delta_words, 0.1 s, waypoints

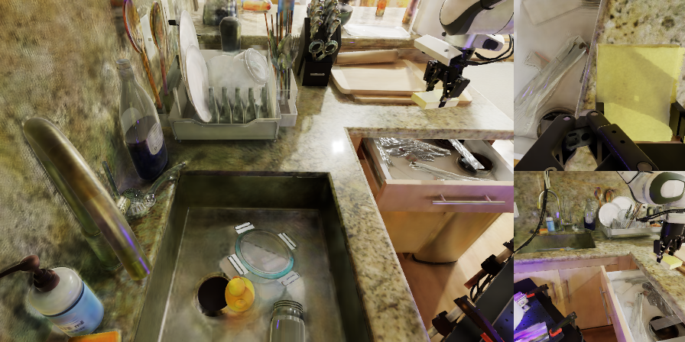R 552 433 797, 1 100 1, -24 -1 97, 59. Camera 512, 1 68 73, 100 -2 0

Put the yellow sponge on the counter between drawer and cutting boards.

R right 39 down 30 away 18 cw 11 tipleft 1 close 41
